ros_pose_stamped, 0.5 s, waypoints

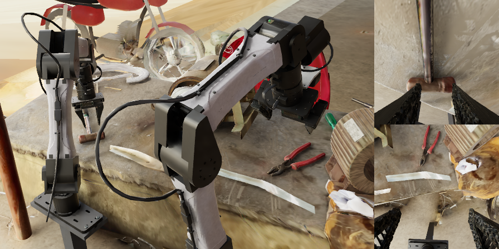R 274 -249 301, 45 2 -89, 1 -100 -2, 94. L 289 418 52, -9 -16 -98, 81 -59 2, 44. Camera -459 -501 757, 69 49 -53, 58 -82 0
right_pose: {position: {x: 0.2743, y: -0.2491, z: 0.3009}, orientation: {x: -0.972, y: 0.000, z: -0.233, w: 0.011}}
right_gripper: {position: 0.0939}
left_pose: {position: {x: 0.2885, y: 0.4176, z: 0.0522}, orientation: {x: 0.888, y: 0.451, z: -0.077, w: 0.049}}
left_gripper: {position: 0.0437}

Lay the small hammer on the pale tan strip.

right_pose: {position: {x: 0.2742, y: -0.2491, z: 0.3011}, orientation: {x: -0.972, y: 0.000, z: -0.233, w: 0.011}}
right_gripper: {position: 0.0940}
left_pose: {position: {x: 0.2868, y: 0.4365, z: 0.0222}, orientation: {x: 0.880, y: 0.465, z: -0.081, w: 0.042}}
left_gripper: {position: 0.0448}
